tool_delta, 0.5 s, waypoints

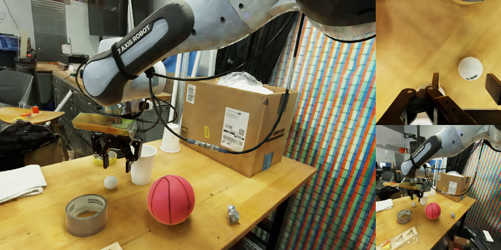R -170 330 578, 0 100 2, -99 0 16, 59. Camera 407, 3 30 95, 100 -10 0

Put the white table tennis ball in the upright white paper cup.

R493523514501503553499
